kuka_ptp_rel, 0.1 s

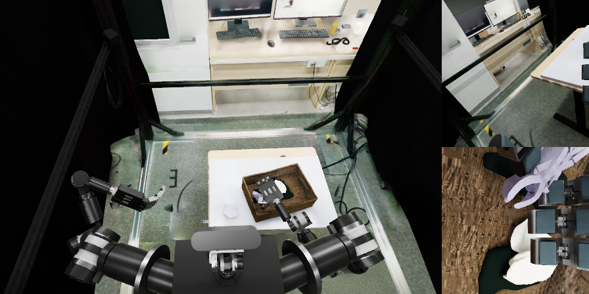R joints 92 -71 -91 -60 -8 -18 1, 452 -251 57, -3 -19 -98, -95 30 -3, 12, tips -109 -73 125, -96 -94 117, -66 -104 119, -43 -122 112. L joints -82 -43 -144 93 -99 -135 -27, 418 442 326, 93 1 -37, 1 -100 1, 114, tips -111 41 144, -161 174 130, -136 196 129, -109 215 122. Camera -166 4 1509, 57 0 -82, -3 -100 -2

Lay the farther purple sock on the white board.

R: PTP_REL {A1 -0.47, A2 0.36, A3 -0.19, A4 -2.14, A5 0.29, A6 1.48, A7 0.21}
R: GRIP(10.8)
